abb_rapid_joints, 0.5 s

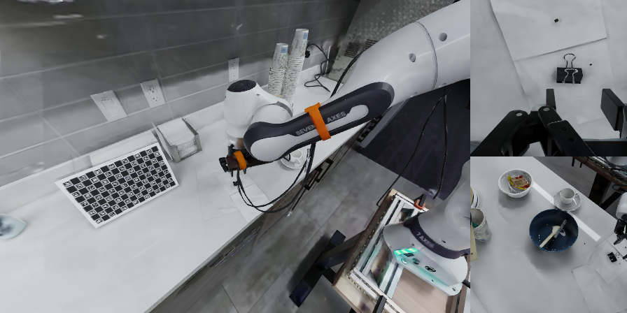R joints 30 26 2 -102 -2 128 57, 558 343 88, 0 0 -100, 38 92 0, 48. Camera 274 599 601, 51 -43 -74, -63 -78 1
MoveAbsJ [30.2,26.4,1.6,-101.9,-2.2,128.0,56.6], vmax, fine, tool0;
g_MoveTo 48.4;

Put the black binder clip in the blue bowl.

MoveAbsJ [30.5,29.1,1.1,-102.5,-1.8,131.2,59.5], vmax, fine, tool0;
g_MoveTo 48.0;
